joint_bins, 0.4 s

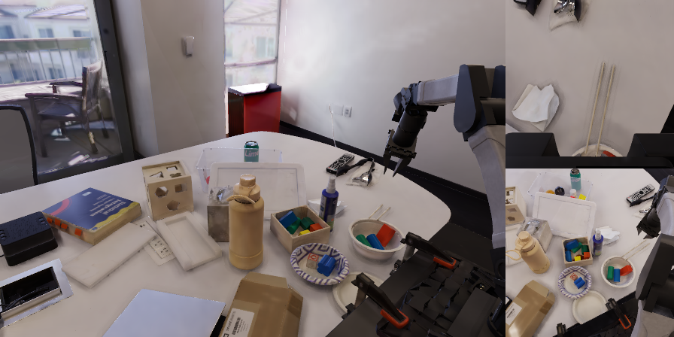R joints -44 139 120 -51 0 23, 382 -350 201, 25 -24 -94, -90 -41 -14, 23. Camera 35 516 625, 66 -60 -45, -66 -75 2

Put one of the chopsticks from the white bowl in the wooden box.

124 143 124 145 130 141 82
